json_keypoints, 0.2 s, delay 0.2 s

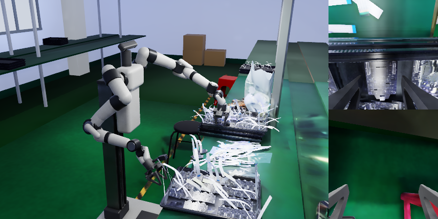R 379 -306 -52, 75 -12 -65, 3 -98 21, 89. L 575 233 96, -1 -3 -100, -100 0 1, 50. Base. Camera 874 -1573 846, -34 88 -34, 93 36 0
{"right": {"points": [289.8, -291.5, 26.4, 377.9, -252.9, -63.8, 380.9, -359.7, -40.3]}, "left": {"points": [576.2, 236.7, 216.0, 540.6, 232.5, 96.3, 610.1, 232.7, 95.8]}, "base": [0.0, 0.0, 0.000]}

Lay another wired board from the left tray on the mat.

{"right": {"points": [289.7, -291.5, 26.0, 377.9, -253.0, -64.1, 380.8, -359.6, -40.6]}, "left": {"points": [552.5, 233.2, 254.7, 505.7, 232.4, 138.9, 574.4, 232.3, 131.8]}}
